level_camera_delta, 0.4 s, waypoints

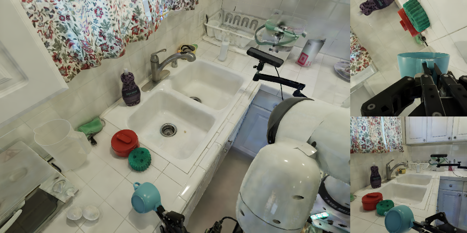R -51 686 159, -63 10 77, -36 84 -40, 9. Camera 766, 0 76 65, 100 0 0

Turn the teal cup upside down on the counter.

R502524504425504565491
